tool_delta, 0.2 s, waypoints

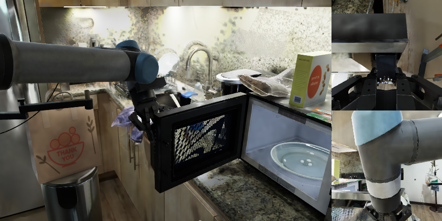R -31 369 755, 31 85 -43, -81 1 -58, 22. Camera 580, 0 36 93, 100 0 0

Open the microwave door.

R495500498498499500478
